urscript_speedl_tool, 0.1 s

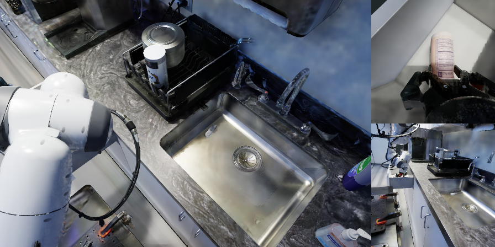R -504 937 559, -40 90 17, 22 -8 97, 69. Camera 798, 0 84 54, 100 -1 0

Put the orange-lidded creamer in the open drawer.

speedl(in_tool([0.000, 0.000, 0.000, 0.00, 0.00, 0.00]), a=5)
rq_move(164)
